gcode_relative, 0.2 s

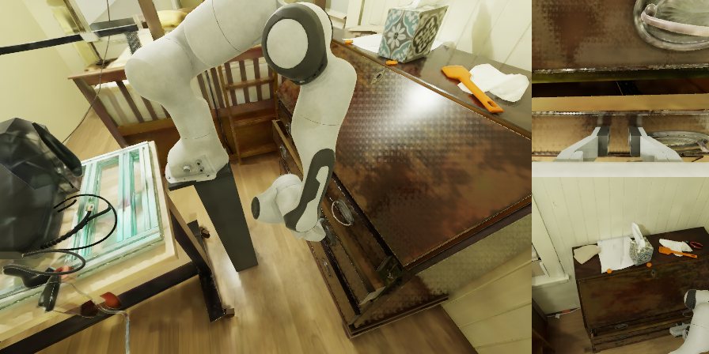R 336 -228 -169, 81 2 -58, -2 -100 -5, 20. Camera 69 -627 528, 14 68 -72, 95 -29 -9

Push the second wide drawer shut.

G91 G1 X11.7 Y0.1 Z-0.2
